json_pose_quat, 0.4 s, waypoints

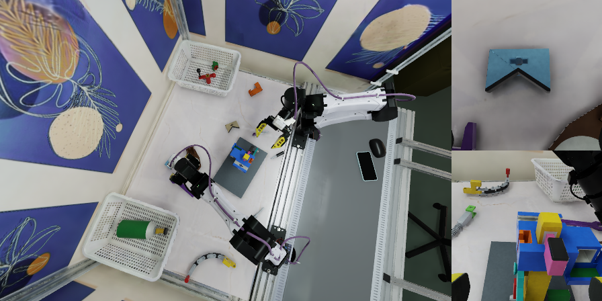R 202 -115 210, 34 92 -19, 94 -33 11, 69. L 539 83 67, 70 -17 -70, -27 -96 -4, 89. Camera 293 115 847, 8 -22 -97, -95 -31 -1
{"right": {"position": [0.202, -0.115, 0.210], "rotation": [0.334, -0.609, -0.474, -0.542], "gripper": 0.069}, "left": {"position": [0.539, 0.083, 0.067], "rotation": [0.033, 0.911, -0.136, 0.387], "gripper": 0.089}}

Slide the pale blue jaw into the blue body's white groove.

{"right": {"rotation": [0.334, -0.608, -0.473, -0.543], "gripper": 0.070}, "left": {"position": [0.547, 0.091, 0.057], "rotation": [0.045, 0.914, -0.126, 0.384], "gripper": 0.088}}
